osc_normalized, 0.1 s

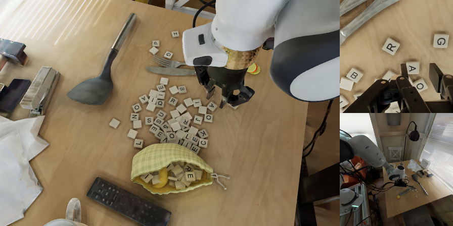R 534 -87 36, 0 0 -100, -81 59 0, 34. Camera 620 214 539, 4 -45 -89, -100 -7 -1

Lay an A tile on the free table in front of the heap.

[0.000, 0.002, -0.012, 0.000, 0.000, 0.000, 0.21]
